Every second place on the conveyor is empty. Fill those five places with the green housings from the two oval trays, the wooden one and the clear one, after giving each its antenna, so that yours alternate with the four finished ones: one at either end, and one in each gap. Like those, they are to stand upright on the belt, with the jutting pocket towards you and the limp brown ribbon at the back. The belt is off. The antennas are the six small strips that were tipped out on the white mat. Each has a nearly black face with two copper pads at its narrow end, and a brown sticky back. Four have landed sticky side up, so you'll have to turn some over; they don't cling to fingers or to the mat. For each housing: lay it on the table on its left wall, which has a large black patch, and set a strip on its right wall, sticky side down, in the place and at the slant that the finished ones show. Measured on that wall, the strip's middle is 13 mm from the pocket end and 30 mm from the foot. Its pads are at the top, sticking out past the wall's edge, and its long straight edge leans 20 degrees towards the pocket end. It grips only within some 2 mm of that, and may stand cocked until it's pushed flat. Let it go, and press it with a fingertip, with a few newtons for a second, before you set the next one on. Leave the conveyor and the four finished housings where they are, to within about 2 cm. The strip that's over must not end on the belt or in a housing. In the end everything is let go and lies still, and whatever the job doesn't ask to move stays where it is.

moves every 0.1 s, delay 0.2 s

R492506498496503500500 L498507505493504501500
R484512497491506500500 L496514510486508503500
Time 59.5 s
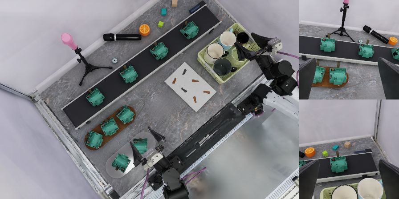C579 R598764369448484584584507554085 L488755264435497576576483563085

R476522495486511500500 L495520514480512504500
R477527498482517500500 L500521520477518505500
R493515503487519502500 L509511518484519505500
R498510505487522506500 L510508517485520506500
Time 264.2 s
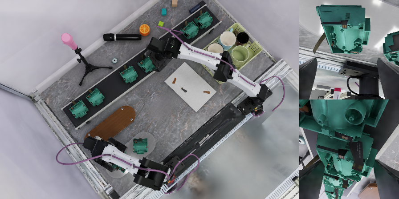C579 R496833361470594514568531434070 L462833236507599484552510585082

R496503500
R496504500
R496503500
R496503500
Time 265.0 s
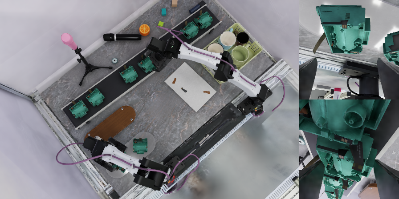C579 R496834361470594513568531433070 L462833236507599484552510585082

R496503500
R496503500
R496503500
R496502500
R496503500
R496503500
R496503500
R496502500501501501514 L499504500500499500500
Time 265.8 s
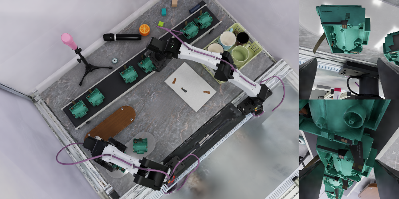C579 R496834361469594513568531433070 L462833236507599484552510585082

R496502500500501501514 L499508500499498501500
R496502500501501501513 L499514500500497501500
R501504499 L497519500500496502500
R503505498 L495521500500496503500
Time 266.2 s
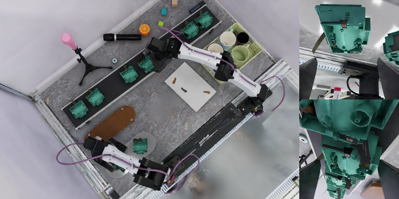C579 R495833362467593514566534433082 L463833236507598484552510585082

R504504498 L494520501500497503500
R504502498 L493517501500498503500
R504502498 L492514501500498504500
R503501499 L492511501500499503500
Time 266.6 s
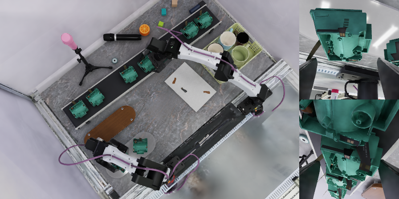C579 R494834362467593514566534433082 L464838235508598483550510586082

R504501499 L494511501500499503500
R504500500 L494511500
R503500500 L495512500
R503500500 L495511500
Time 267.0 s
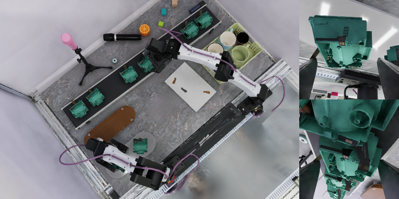C579 R494834361467593515566534433082 L464841235507598484550510586082

R502500500 L494508500
L494506500
R499498501 L494504500
R499498501 L495503500
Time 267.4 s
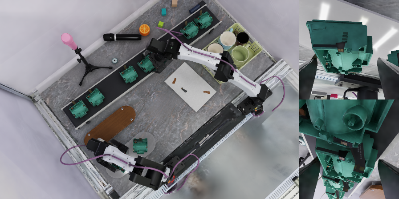C579 R495835361469594514567532433082 L464843235507598484550510586082

R499498501 L496503500
R498498501 L496503500
R498498501 L496503500
R498498501 L497502500
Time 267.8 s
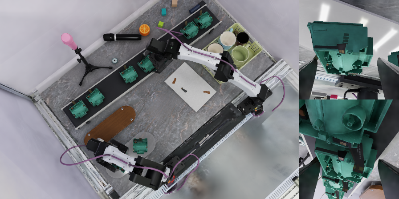C579 R495835361469594514567532433082 L463843235506599484549511586082

R499498501 L498501500
hold
hold
hold
